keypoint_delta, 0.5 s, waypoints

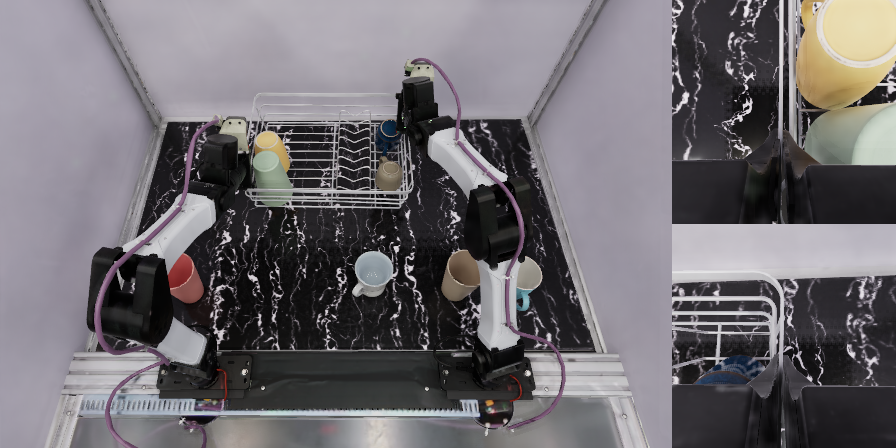R 175 779 766, 2 49 87, 100 1 -2, 1. L -226 789 608, 2 53 85, 100 1 -3, 3. Camera 952, -1 86 50, 100 1 0

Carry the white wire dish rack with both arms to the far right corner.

R501513502506505497497504497 L502502503497494504506495503
